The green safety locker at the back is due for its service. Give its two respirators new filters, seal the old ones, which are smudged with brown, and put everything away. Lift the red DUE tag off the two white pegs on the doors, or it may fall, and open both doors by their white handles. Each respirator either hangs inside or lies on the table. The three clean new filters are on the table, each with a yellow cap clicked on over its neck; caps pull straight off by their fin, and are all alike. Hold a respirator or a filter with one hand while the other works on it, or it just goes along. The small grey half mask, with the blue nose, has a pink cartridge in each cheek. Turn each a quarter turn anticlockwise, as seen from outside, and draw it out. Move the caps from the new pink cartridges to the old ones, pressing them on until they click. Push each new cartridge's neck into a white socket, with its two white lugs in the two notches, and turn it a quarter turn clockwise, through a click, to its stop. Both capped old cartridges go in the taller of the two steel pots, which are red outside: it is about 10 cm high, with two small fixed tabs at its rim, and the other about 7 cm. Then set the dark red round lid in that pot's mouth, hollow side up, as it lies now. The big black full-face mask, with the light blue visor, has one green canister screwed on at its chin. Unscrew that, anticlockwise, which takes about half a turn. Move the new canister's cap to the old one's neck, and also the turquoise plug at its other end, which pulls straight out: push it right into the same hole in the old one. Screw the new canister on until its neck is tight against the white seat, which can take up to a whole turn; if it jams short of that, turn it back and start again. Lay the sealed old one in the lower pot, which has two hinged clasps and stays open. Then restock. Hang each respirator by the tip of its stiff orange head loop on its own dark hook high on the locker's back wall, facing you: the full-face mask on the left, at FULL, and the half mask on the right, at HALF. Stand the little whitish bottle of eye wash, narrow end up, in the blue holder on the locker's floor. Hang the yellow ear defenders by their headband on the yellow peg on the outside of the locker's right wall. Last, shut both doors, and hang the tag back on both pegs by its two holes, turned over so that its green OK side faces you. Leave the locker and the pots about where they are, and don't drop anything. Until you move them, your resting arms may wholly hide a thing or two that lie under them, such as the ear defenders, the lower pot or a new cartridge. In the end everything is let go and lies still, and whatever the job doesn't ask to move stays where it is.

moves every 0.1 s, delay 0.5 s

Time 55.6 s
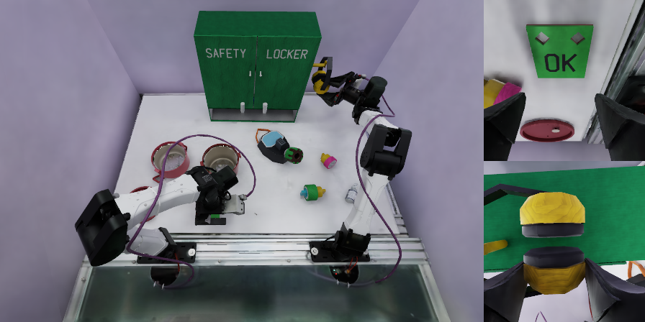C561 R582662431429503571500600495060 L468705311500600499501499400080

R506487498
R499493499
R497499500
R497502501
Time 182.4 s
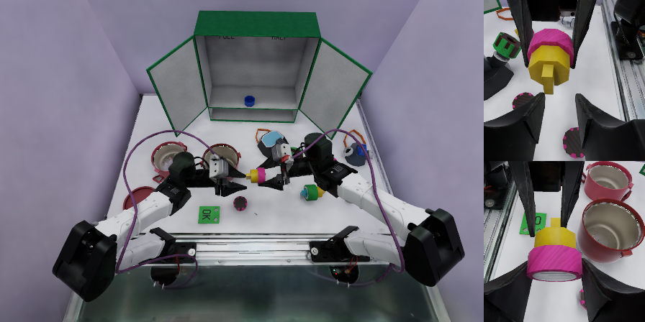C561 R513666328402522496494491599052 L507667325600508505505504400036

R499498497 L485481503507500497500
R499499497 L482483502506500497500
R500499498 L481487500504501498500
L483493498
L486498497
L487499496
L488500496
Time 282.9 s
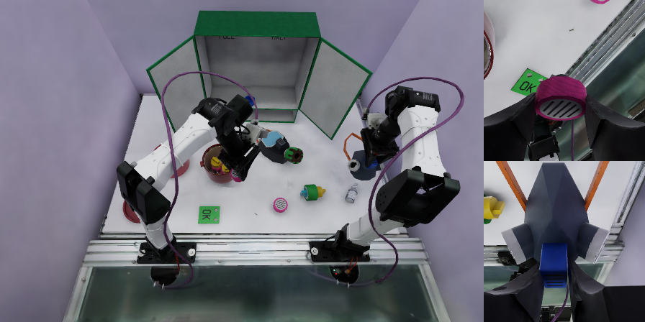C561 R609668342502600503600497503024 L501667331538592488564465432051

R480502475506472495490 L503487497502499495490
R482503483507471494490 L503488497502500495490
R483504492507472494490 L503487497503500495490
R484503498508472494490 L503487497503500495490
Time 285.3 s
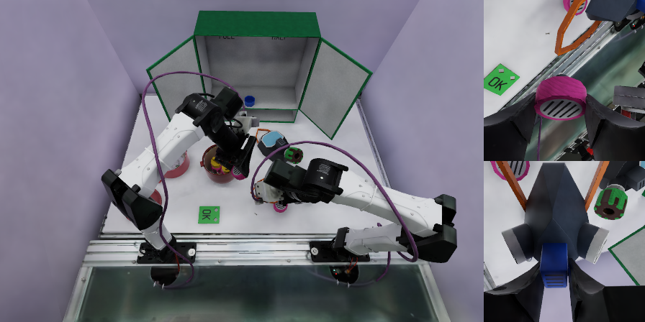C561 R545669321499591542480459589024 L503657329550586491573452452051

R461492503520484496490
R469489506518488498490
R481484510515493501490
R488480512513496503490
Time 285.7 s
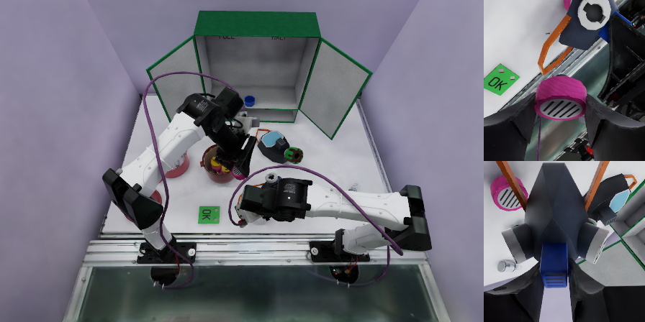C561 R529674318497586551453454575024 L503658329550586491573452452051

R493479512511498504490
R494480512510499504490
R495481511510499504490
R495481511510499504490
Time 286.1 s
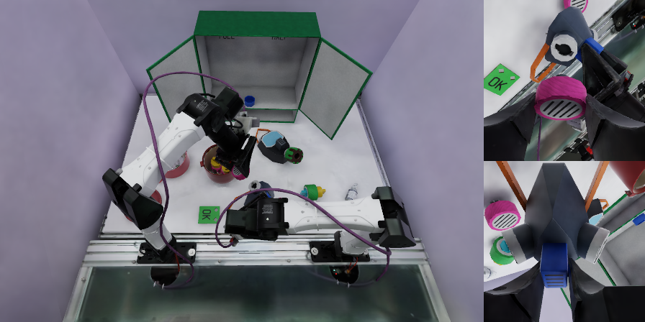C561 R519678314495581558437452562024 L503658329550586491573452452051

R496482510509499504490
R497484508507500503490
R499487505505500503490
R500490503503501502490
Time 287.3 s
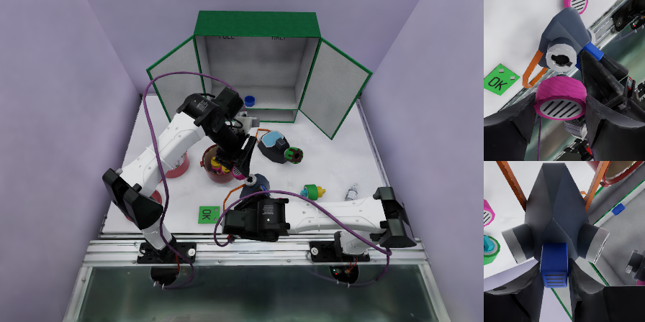C561 R516673318491574567437444554024 L503658329550586491573452452051

R501502499
R500502499
R500502499
R500502499
R500502499
R499502499
R499502499
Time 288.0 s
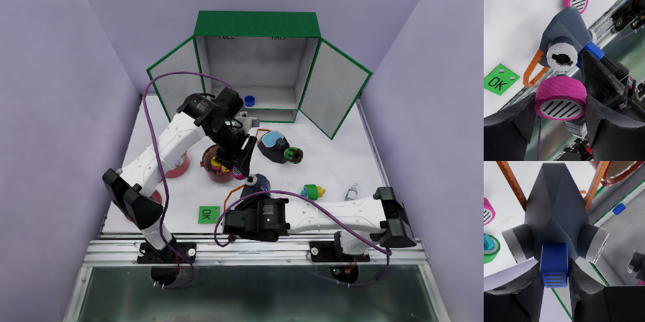C561 R517673318491574567437444554024 L503658329550586491573452452051

R499502499 L502502500
R499502499 L503504500
R499502499 L505507500499500501490
R499502500 L507510501
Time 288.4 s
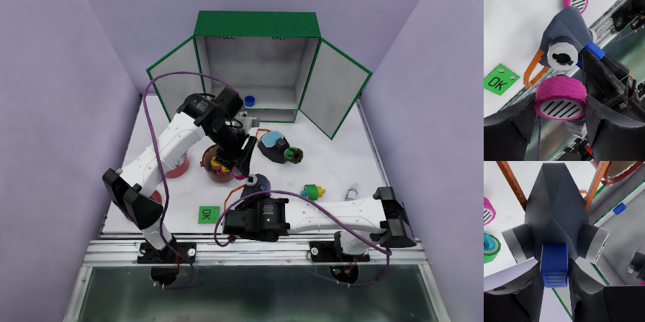C561 R517673318491574567437444554024 L503658329550586491573452452051

L508512501
L508514501
L508515501499499502490
L506515500
L506514500
L504514500
L503513501
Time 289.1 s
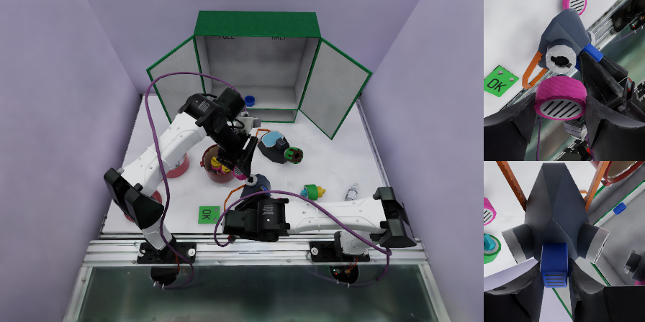C561 R517673318491574567437444554024 L504658329550586491573452452051

L502512501
L501510501
L501510500
L501510500
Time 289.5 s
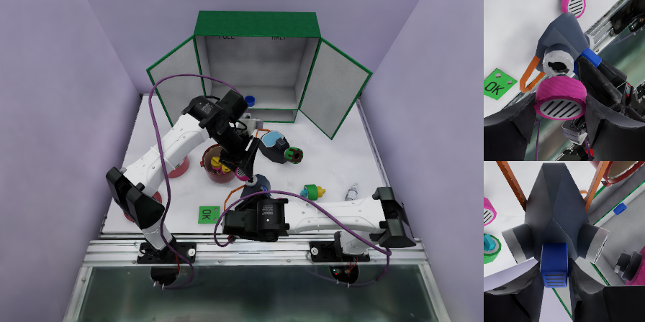C561 R517673318492574566437444554024 L506660329550586491573452452051

L500510500
L500508500
L500505500
L501502501
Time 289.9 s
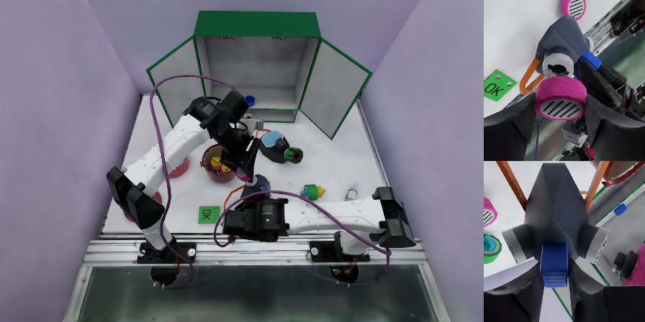C561 R517673318492575566437445555024 L506660329550586491573452452051

hold
hold
hold
hold
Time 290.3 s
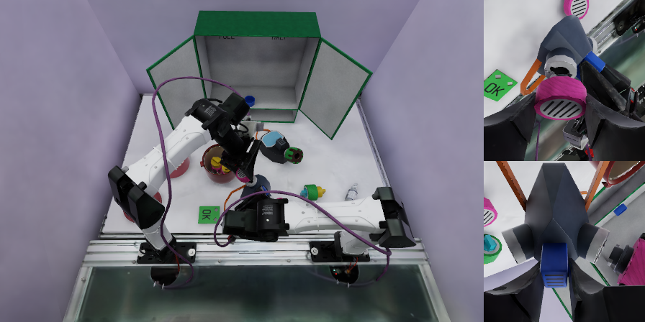C561 R517673318491575566437445555024 L506662329549587490574453453051

hold
L500500499
hold
L500501499499500499490
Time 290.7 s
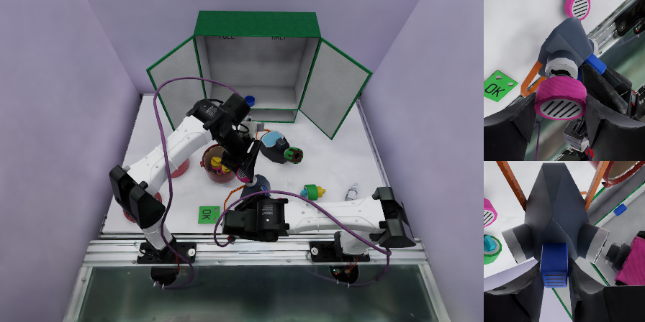C561 R516673318491575566437444555024 L506663329549587490575453453051

L500502499
L500503498
L501503498
L501502498
L502501498
L502501498
L502500498
L503501498
L504501498
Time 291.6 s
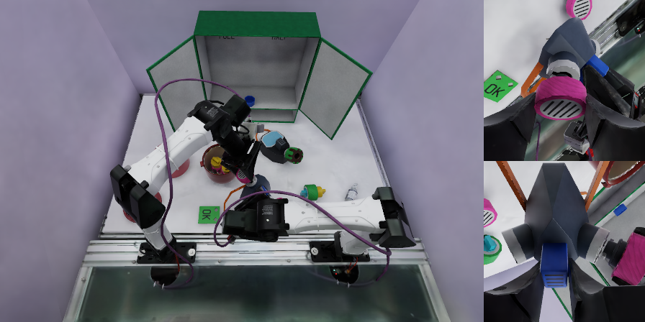C561 R516673318491575566437444555024 L506664329548587490575453453051

L505503498
R500498501 L506505498
R500497501 L506504498
R499496502502500502490 L506503499
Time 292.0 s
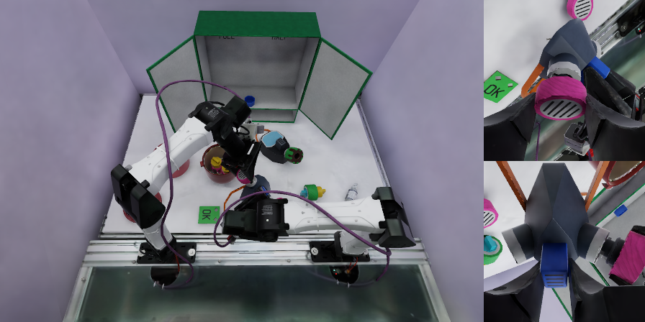C561 R516673317491575566437445555024 L506665329548587490575453454051

R498494503503500503490 L506503499
R498494504503500503490 L505503499
R498494503503500503490 L505502499
R498494503503500503490 L505502500
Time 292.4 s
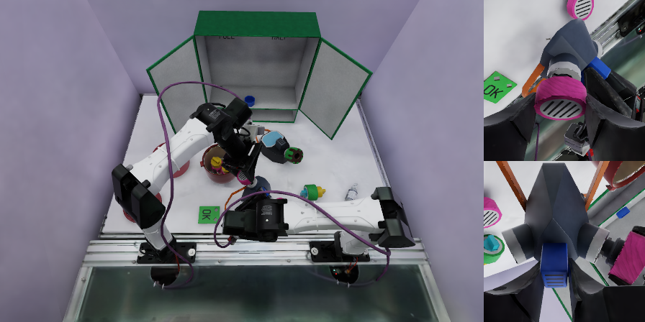C561 R517674317492576564436447556024 L507667328547587489575453454051

R497494503503500503490 L505502500
R498494503503500503490 L505502499
R498494503503500503490 L505502499
R498494503503500503490 L505501499
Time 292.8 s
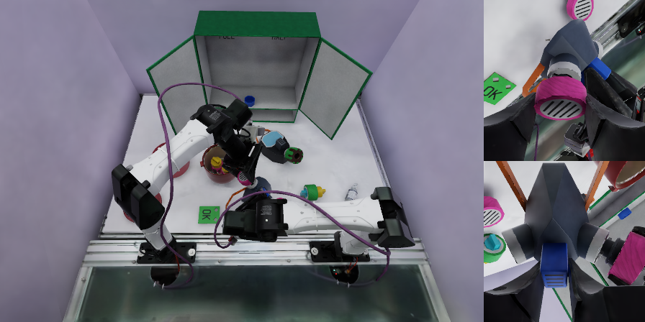C561 R517675317493577564435448556024 L507667328548587489575453454052

R497493503503500503490 L505500499
R497493503503500503490 L505500499
R497494503503500502490 L505500499503506498490
R498494503503500502490 L505501498506511498490
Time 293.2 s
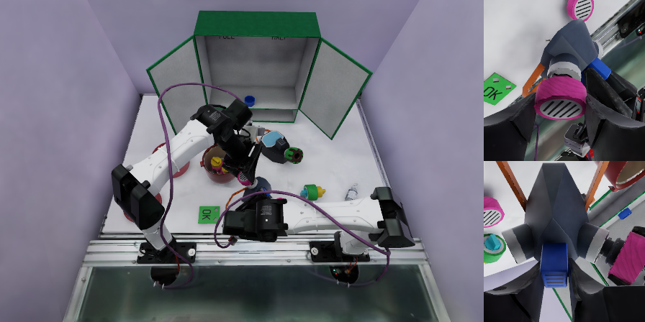C561 R517675317493577564436448556024 L507668328548587489575453454052

R498494503503500502490 L506501498505510498490
R498495503503500502490 L506501498503507498490
L503500499499499499490
L502502500495493500490
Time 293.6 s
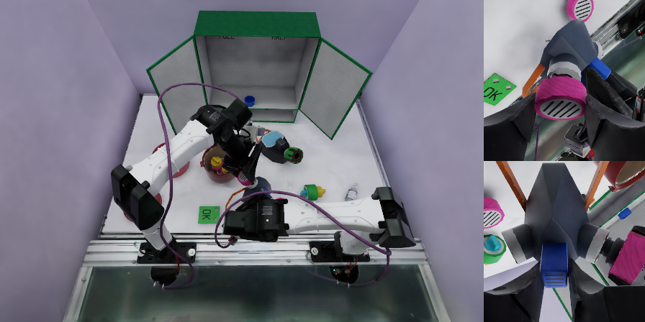C561 R517675317492577564436447556024 L507667328548587490575453454052

L502502500492488500490
L502502500490485501490
L503502499493491500490
L504502498497499499490
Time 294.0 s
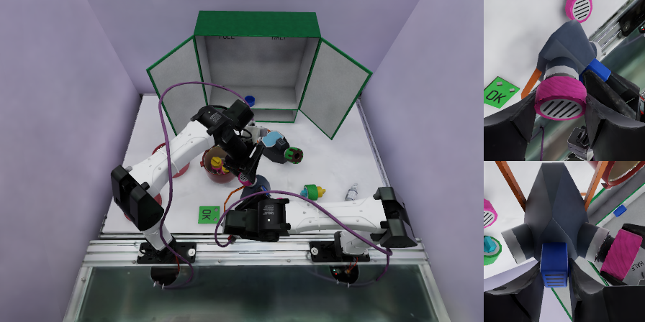C561 R516673318490575566437444554024 L508667328548587490573454449051

L503502498502507498490
L503503498504512498490
L502503500503509498490
L501503501501505499490
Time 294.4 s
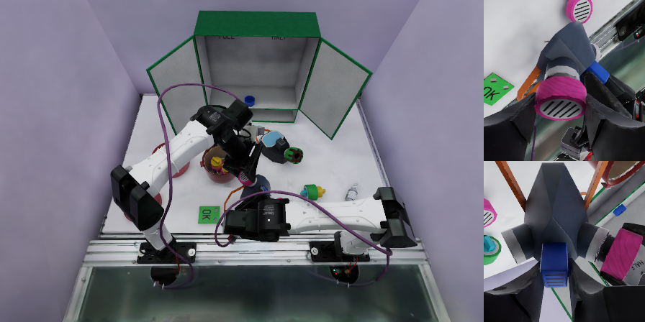C561 R517673318491574566437444554024 L508667328548587491577453458051

L501503501
L501503501
L501503501
L501503501
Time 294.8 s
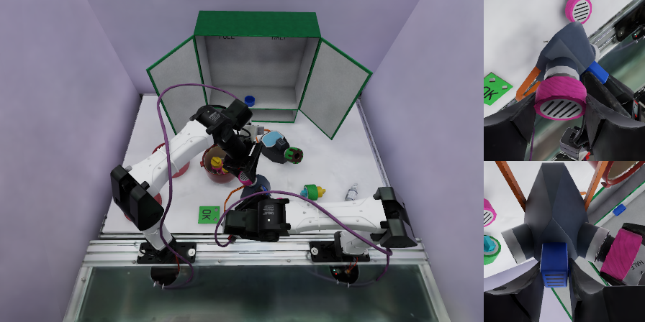C561 R517673318491574566437444554024 L508667328549587491577452457051

L501503501
L501503501
L501503501
L501503501
L502503500503507499490
L502503499505512499490
L502503499510521498490
L502503500515529497490
L502503500518534496490
L502503500520536496490
L501503500520538496490
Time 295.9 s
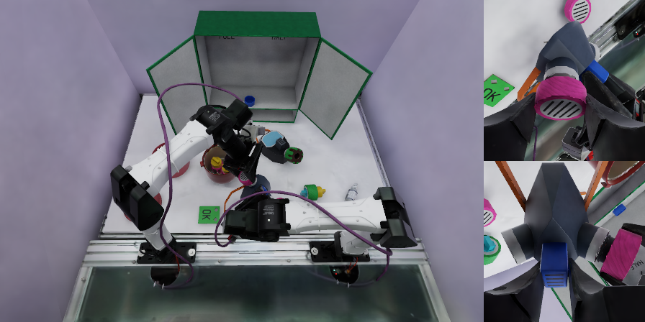C561 R517673318491574566437444554024 L508667328549586490575452454052

L501502501521538496490
L501502501521539496490
L500502501521539496490
L500502501521538496490
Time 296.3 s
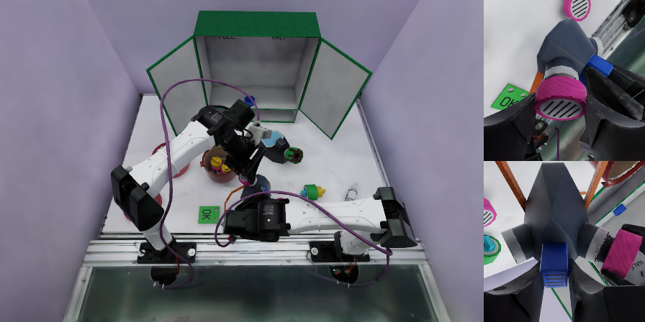C561 R517673318491574566437444554024 L508667328550586490561457434052

L500502502521538496490
L500502502522538496490
L500502502522539496490
L500502502522539496490
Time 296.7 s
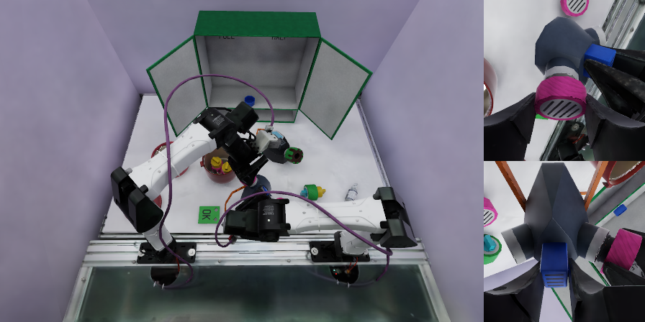C561 R517674318491575566437445554024 L509667327550586489537467413052

L500502502522538495490
L500503502522538495490
L500502503522538495490
L501502503519533496490
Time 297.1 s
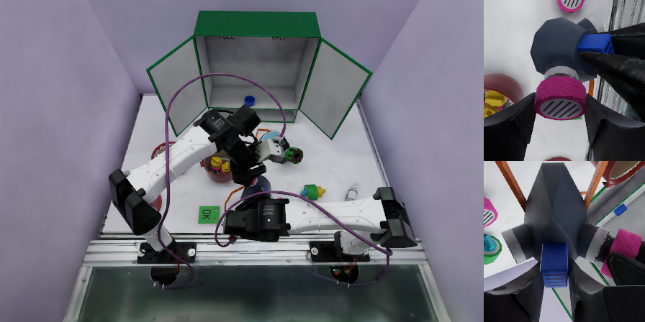C561 R517674318491574566437444554024 L509667327549586487505483402052

L502502503515528497490
L502503503511520498490
L502503503507513499490
L501503503506511499490
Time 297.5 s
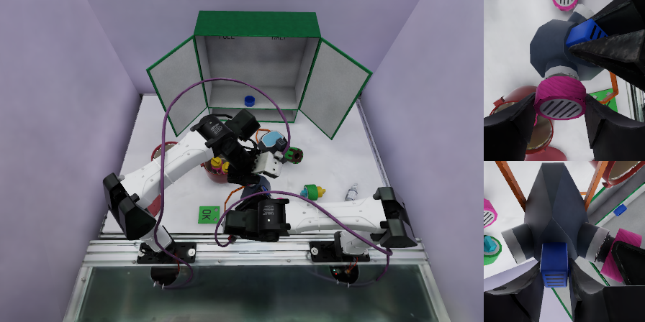C561 R517674318491574566437444554024 L509667326549586488467505406052

L501503503505510499490
L501503502505509499490
L501503502505509500490
L500503502504508500490
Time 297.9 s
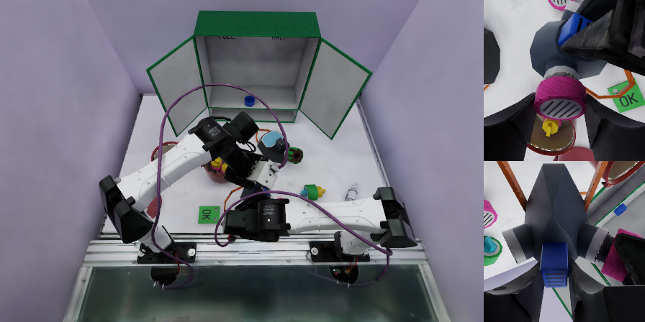C561 R517674318491574566438443555024 L509667326549586487450516415052

L500503502504508500490
L500503502504507500490
L499502503502504500490
L498502504501501501490
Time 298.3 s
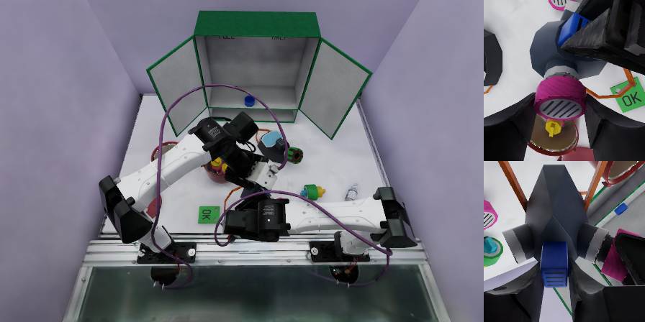C561 R517674318491574566439443555024 L509667326549586487448517416052

L498501504499499501490
L498500504498497501490
L498500503498497501523
L498500503498498501523
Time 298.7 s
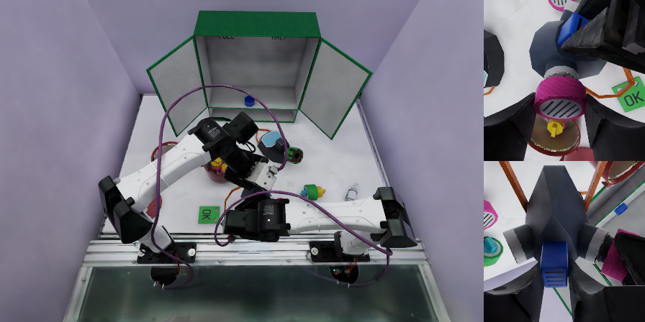C561 R517674318491574566439443555024 L509667326549586487447518417051

L499500503499498501522
R503504498 L498499502
R506509498498503499490 L498496501
R506510498497503498490 L497496501
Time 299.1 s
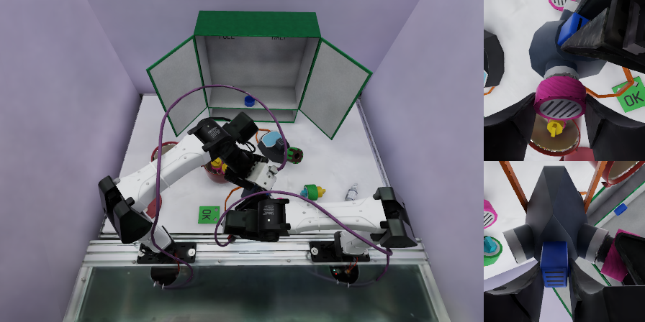C561 R517673318491574566438444554024 L509667326549586487447518417051

R506509498498503498490 L498496501
R506509498498503498490 L496493501
R505509498498502498490 L494489502
R504508498498501498490 L488483502
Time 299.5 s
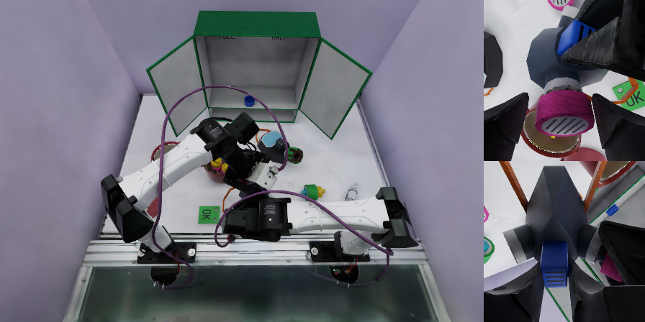C561 R515671318488573567436442551024 L509668327548587487446517417073

R503508499498501497490 L484478501
R504507499498501498490 L481476499
R506506501499502500490 L480476497497501502500
R511503501499506504490 L482483495497502503500
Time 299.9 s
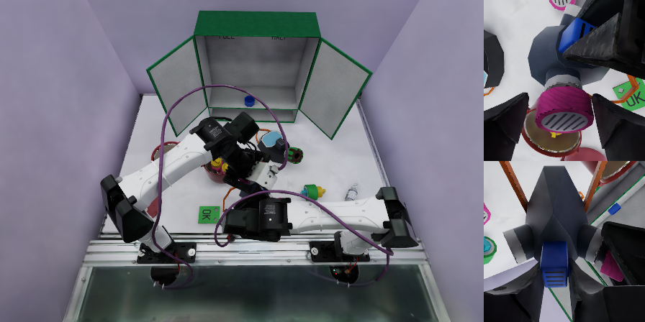C561 R516671318489573567438442553024 L510667327549586487447518417073

R515500502500509509490 L485490494496503503500
R521494504501514516490 L490498492495503503500
R527488505502518521490 L494501493495503502500
R529484506503521525490 L497502493496502501500
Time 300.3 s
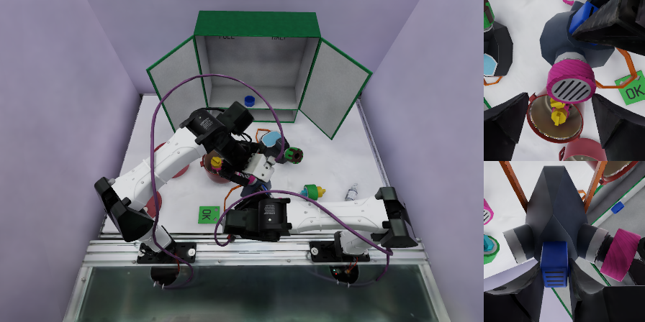C561 R516672318490574567438443554024 L507659330551586491450520416073

R529484508504523526490 L499502494497502500500
R530486509505523525490 L499501494497502500500
R531488510505523524490 L499501494497502500500
R531488510506524524490 L500501494497502500500
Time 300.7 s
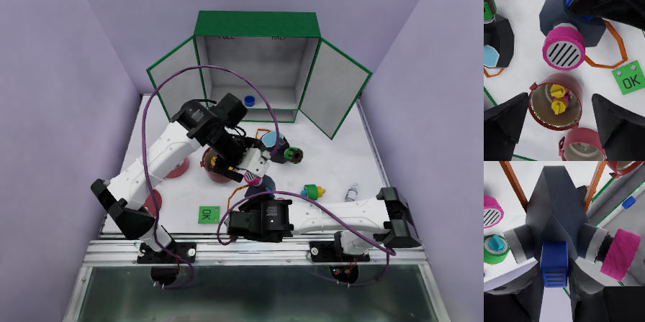C561 R521674317492574567445441559024 L503654330549587491450519416073

R531488510506524524490 L500500496
R531488510506524524490 L501500498
R532490510506524523490
R533490510506524522490
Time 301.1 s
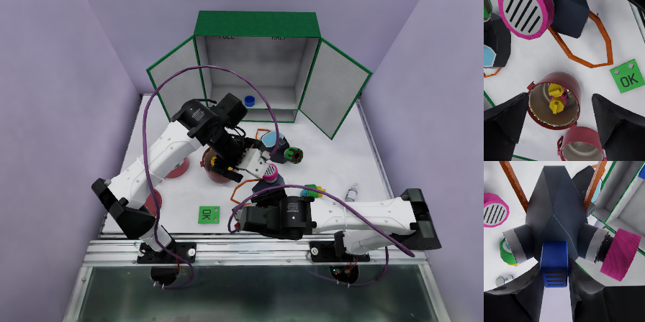C561 R530671318489572569472431567024 L502655330548587490449518416073

R532490510506524522490
R532491509506524522490
R532492509507524522490
R532493509507524522490
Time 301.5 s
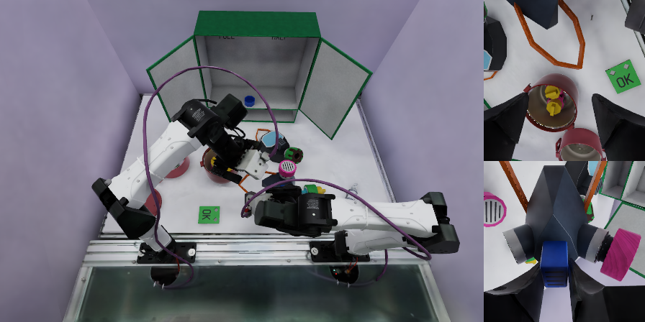C561 R538669319489568573503427568024 L502655328548587487448516416073

R532493509506524521490
R532493509506524521490
R531494509506523521490
R531495509506523521490
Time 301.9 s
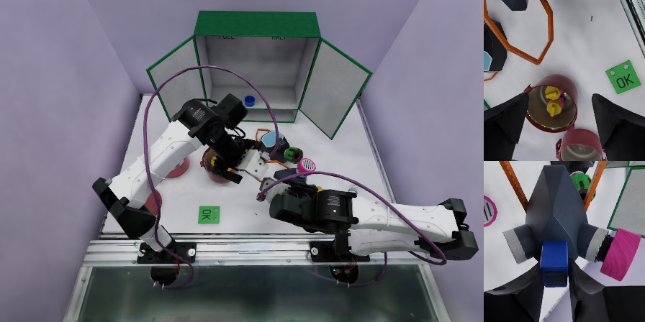C561 R546667320490565576529429564024 L502655328548587487448516416073

R531496509506523521490
R529496509506523521490 L501501500
R528497508505522521490 L502501499501501500500
R525498508505521521490 L508508497502502502500
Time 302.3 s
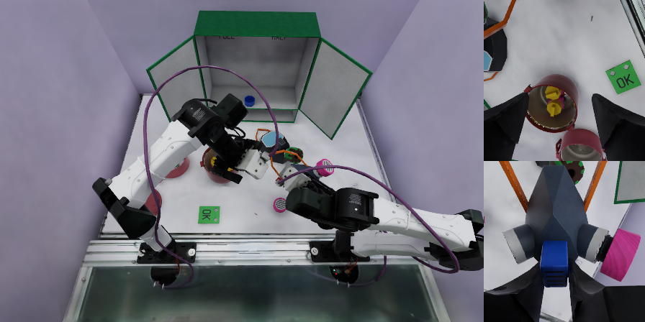C561 R557666322495561579560438551024 L502655328548587487448516416073

R523499508505520522490 L514515495502503505500
R518501508504518523490 L527529493504505510500
R515501509504517525490 L537544491506507515500
R513499510505516527490 L544555492508507519500
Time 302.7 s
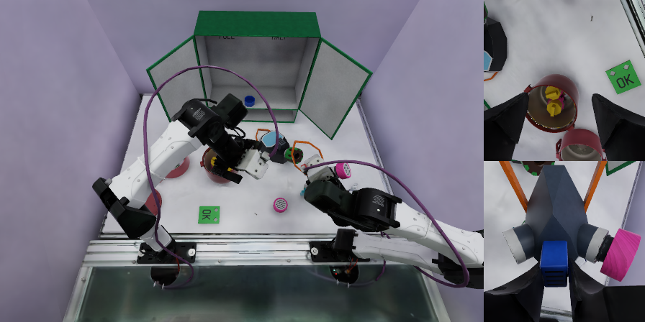C561 R568666323502557582581451533024 L502655328548587487448516416073

R510498512506514527490 L545558494510506520500
R508496513507512527490 L545556496512505519505
R506495516508509526490 L545552498514505518505
R505493519510508526490 L547546499515505517506
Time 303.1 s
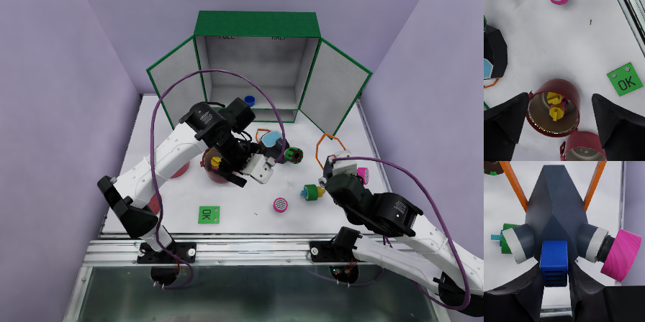C561 R581666324513555582593465508024 L507658326544589485443515419073

R505491522512506525490 L547544499515506516500
R501488525514502523490 L538541499514504514500
R500485527516499520490 L526539498511503514500
R494482529516493514490 L511526500509501510500
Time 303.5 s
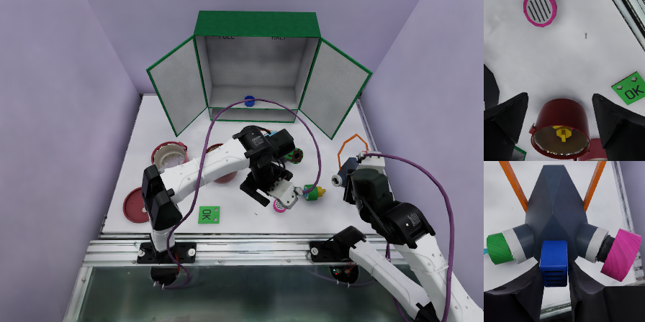C561 R592669323525558577597486480024 L521677320522596484431504428076

R492480530516490509490 L504515503508500507500
R490479530515488504490 L497505503506499504500
R490478528514488502490 L497500503505499503500
R493478526514489500490 L497500502504499502500
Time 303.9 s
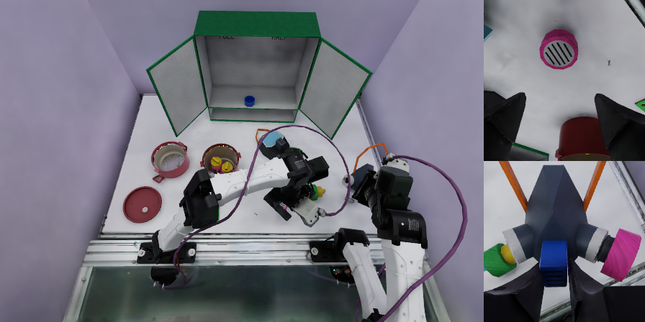C561 R601673321531564570589506454024 L537694318507599492424500435080

R495478525514490499490 L496499501504499503500
R496478525513491498490 L496500501504499503500
R496478525513491498490 L496500501504499503500
R497479524513492498490 L497500500503499502500
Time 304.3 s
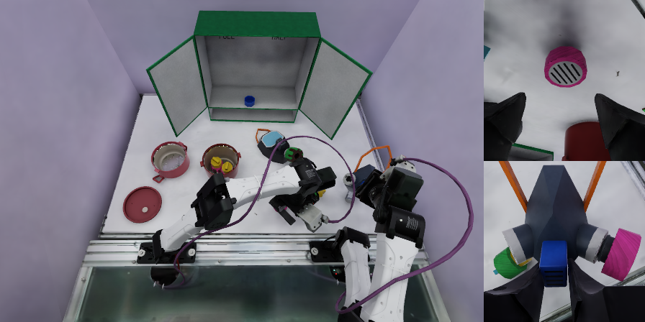C561 R601673322526566571586517452024 L540700318502600496423499436080

R497480521512493498490
R498482517510494498490
R499485512508497498490
R500489508506498499490
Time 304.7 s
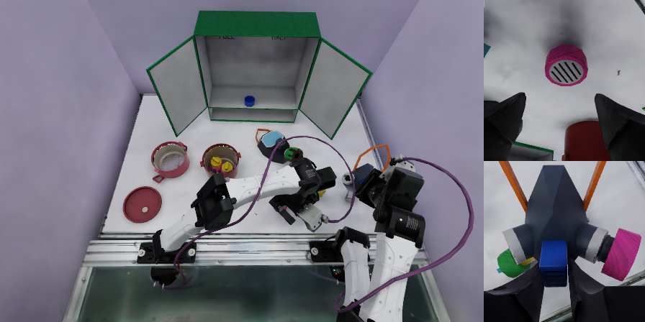C561 R600673323524565572587519454024 L540699318501600497424499435080

R501492505504500499490
R501495503
R501497501
hold
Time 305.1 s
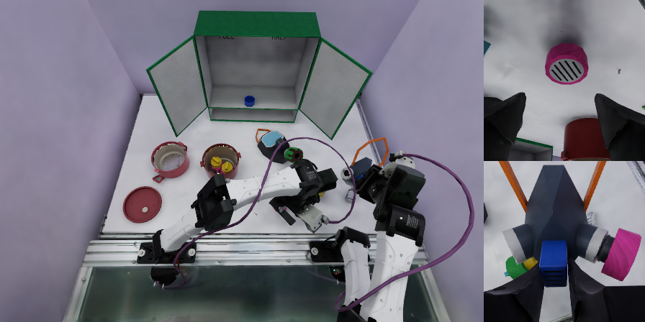C561 R599670326520560577589521460024 L539699318500600500424500435080

hold
R501499499
R501499498
R501499498
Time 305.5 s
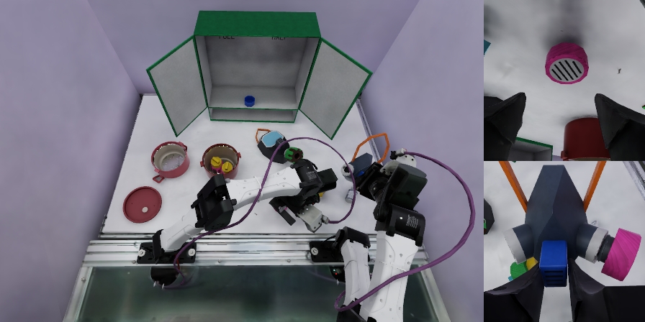C561 R599668328519557580590522463024 L539699319500600500424500435080

R501499499
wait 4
L500503499
L500506498500501500500
L500513497500502500500
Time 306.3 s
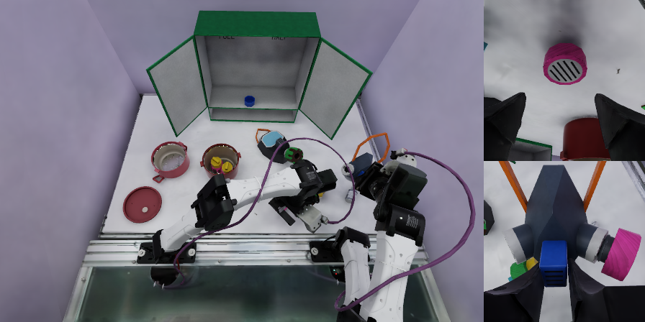C561 R599668328520557580590522462024 L539700318500600500424500435080

L503516498
L506511499501502498500
L509508500501502496500
L510506500501502495500
